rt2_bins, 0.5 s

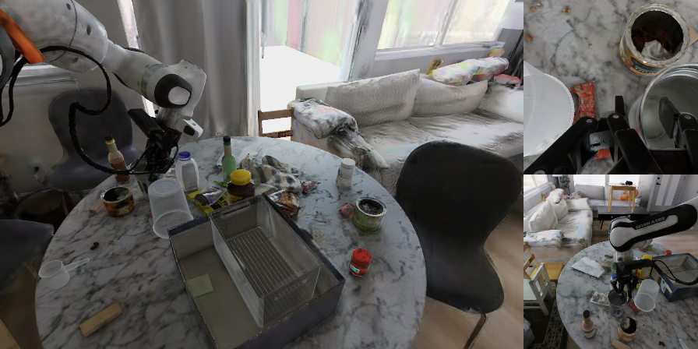R 584 143 108, -48 22 -85, 27 96 9, 38. Camera 222 -515 583, 68 46 -57, 57 -82 1

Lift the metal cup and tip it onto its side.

0 129 128 128 128 128 129 239
